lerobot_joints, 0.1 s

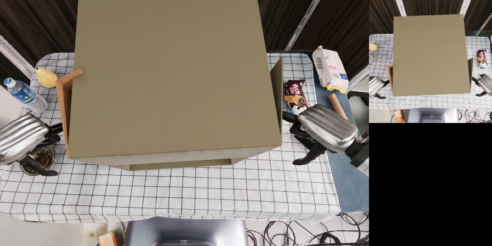R joints 53 -25 -12 -101 -104 65 45, 380 -259 364, -10 63 -77, 81 50 30, 105, tips -18 63 141, -24 158 141, -27 81 82, -41 81 70, -57 80 61. L joints -67 -29 34 -101 101 76 -43, 368 248 368, -2 -52 -85, 82 -50 28, 102, tips -17 61 142, -10 153 146, 9 80 89, 27 80 84, 43 78 76. Camera 207 -32 882, 40 1 -92, -2 -100 -2
{"right_j1.pos": 53.4, "right_j2.pos": -25.2, "right_j3.pos": -12.1, "right_j4.pos": -101.4, "right_j5.pos": -104.2, "right_j6.pos": 65.4, "right_j7.pos": 44.9, "right_grip.pos": 99, "right_thumb_x.pos": -18.0, "right_thumb_y.pos": 62.8, "right_thumb_z.pos": 140.8, "right_index_x.pos": -23.5, "right_index_y.pos": 158.0, "right_index_z.pos": 140.6, "right_middle_x.pos": -26.8, "right_middle_y.pos": 80.9, "right_middle_z.pos": 81.6, "right_ring_x.pos": -41.4, "right_ring_y.pos": 81.3, "right_ring_z.pos": 70.3, "right_little_x.pos": -56.6, "right_little_y.pos": 80.1, "right_little_z.pos": 60.7, "left_j1.pos": -66.9, "left_j2.pos": -29.0, "left_j3.pos": 34.2, "left_j4.pos": -100.6, "left_j5.pos": 100.7, "left_j6.pos": 76.3, "left_j7.pos": -42.9, "left_grip.pos": 99, "left_thumb_x.pos": -17.1, "left_thumb_y.pos": 60.7, "left_thumb_z.pos": 142.0, "left_index_x.pos": -9.9, "left_index_y.pos": 152.7, "left_index_z.pos": 146.2, "left_middle_x.pos": 9.5, "left_middle_y.pos": 80.4, "left_middle_z.pos": 89.4, "left_ring_x.pos": 26.7, "left_ring_y.pos": 80.5, "left_ring_z.pos": 83.7, "left_little_x.pos": 43.5, "left_little_y.pos": 77.5, "left_little_z.pos": 76.1}

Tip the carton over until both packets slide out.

{"right_j1.pos": 53.7, "right_j2.pos": -25.5, "right_j3.pos": -12.1, "right_j4.pos": -102.1, "right_j5.pos": -105.9, "right_j6.pos": 65.9, "right_j7.pos": 45.4, "right_grip.pos": 100, "right_thumb_x.pos": -18.0, "right_thumb_y.pos": 62.8, "right_thumb_z.pos": 140.8, "right_index_x.pos": -23.5, "right_index_y.pos": 158.1, "right_index_z.pos": 140.6, "right_middle_x.pos": -26.8, "right_middle_y.pos": 80.9, "right_middle_z.pos": 81.6, "right_ring_x.pos": -41.4, "right_ring_y.pos": 81.3, "right_ring_z.pos": 70.3, "right_little_x.pos": -56.6, "right_little_y.pos": 80.1, "right_little_z.pos": 60.7, "left_j1.pos": -66.7, "left_j2.pos": -29.7, "left_j3.pos": 34.4, "left_j4.pos": -100.5, "left_j5.pos": 102.0, "left_j6.pos": 76.9, "left_j7.pos": -43.2, "left_grip.pos": 100, "left_thumb_x.pos": -17.1, "left_thumb_y.pos": 60.6, "left_thumb_z.pos": 142.0, "left_index_x.pos": -10.0, "left_index_y.pos": 153.3, "left_index_z.pos": 146.1, "left_middle_x.pos": 9.5, "left_middle_y.pos": 80.4, "left_middle_z.pos": 89.4, "left_ring_x.pos": 26.7, "left_ring_y.pos": 80.5, "left_ring_z.pos": 83.7, "left_little_x.pos": 43.5, "left_little_y.pos": 77.5, "left_little_z.pos": 76.1}
